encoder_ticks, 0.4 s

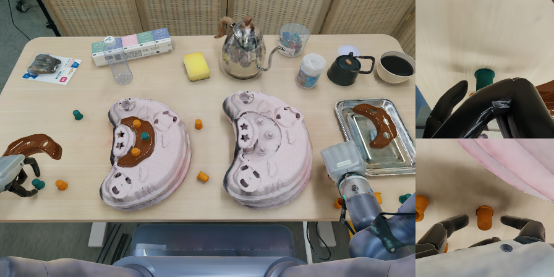R joints 44 -101 -25 -93 -27 97 -50, 310 -327 19, 5 -26 -97, 98 18 0, 42, tips 1 95 119, -10 128 142, -19 80 94, -33 81 77, -49 81 65. L joints 15 -88 -44 -72 110 26 -1, 279 467 19, 8 -46 -88, 99 17 0, 39, tips 15 92 117, 36 125 140, 34 77 90, 45 78 69, 61 79 61. Camera 4 4 700, 52 1 -86, 1 -100 -1
2551,898,1768,992,1744,3149,1479,42,1,95,119,-10,128,142,-19,80,94,-33,81,77,-49,81,65,2214,1046,1549,1223,3298,2338,2042,39,15,92,117,36,125,140,34,77,90,45,78,69,61,79,61

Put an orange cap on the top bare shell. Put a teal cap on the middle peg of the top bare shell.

2551,898,1768,992,1744,3149,1479,0,3,100,108,-10,116,139,-19,80,94,-33,81,77,-49,81,65,2220,1041,1542,1217,3293,2333,2048,0,12,97,108,35,114,136,34,77,90,45,78,69,61,79,61
